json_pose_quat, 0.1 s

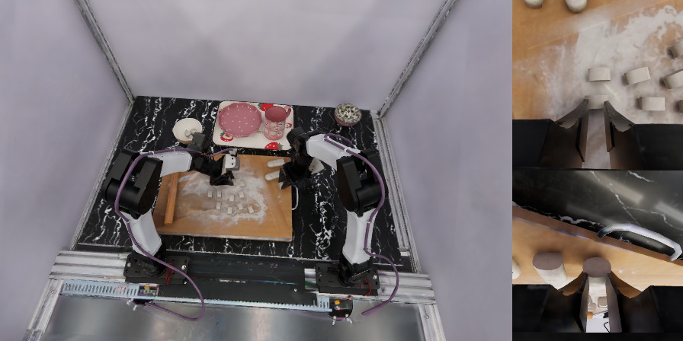R 313 -102 38, -7 14 -99, -90 -44 0, 18. L 316 91 43, 3 -81 -59, -100 -1 -3, 18. Camera -162 1 934, 51 0 -86, 4 -100 2
{"right": {"position": [0.313, -0.102, 0.038], "rotation": [0.041, -0.846, 0.528, 0.066], "gripper": 0.018}, "left": {"position": [0.316, 0.091, 0.043], "rotation": [0.308, 0.629, -0.631, 0.332], "gripper": 0.018}}

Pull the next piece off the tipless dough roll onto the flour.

{"right": {"position": [0.312, -0.102, 0.033], "rotation": [0.034, -0.841, 0.535, 0.068], "gripper": 0.000}, "left": {"position": [0.302, 0.093, 0.038], "rotation": [0.332, 0.626, -0.626, 0.326], "gripper": 0.000}}
